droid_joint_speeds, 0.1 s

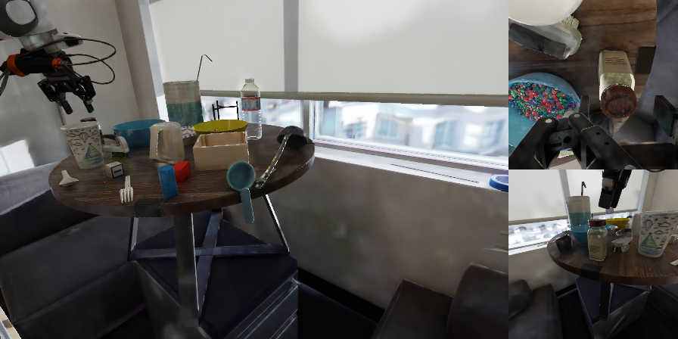R joints 17 -20 18 -135 5 133 0, 430 295 136, 27 14 -95, -53 85 -3, 66. Camera 70 -610 241, 75 55 -37, 58 -81 -5

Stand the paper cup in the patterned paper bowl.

[-0.03, -0.21, 0.14, 0.02, -0.24, -0.52, 0.16, 0.62]
